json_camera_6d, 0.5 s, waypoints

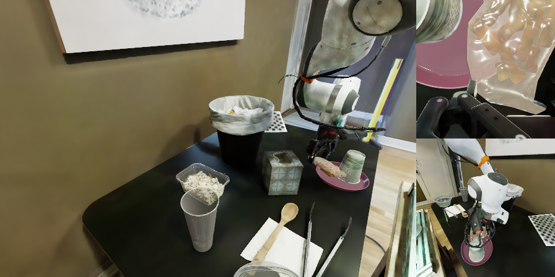R 459 96 849, -12 92 38, -89 7 -45, 81. Camera 553, -3 -89 -46
{"arm": {"position": [0.459, 0.096, 0.849], "rotation": [0.435, 0.396, -0.809, -0.892, 0.069, -0.446], "gripper": 0.081}}

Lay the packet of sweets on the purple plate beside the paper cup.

{"arm": {"position": [0.468, 0.123, 0.859], "rotation": [0.359, 0.418, -0.835, -0.925, 0.039, -0.378], "gripper": 0.071}}
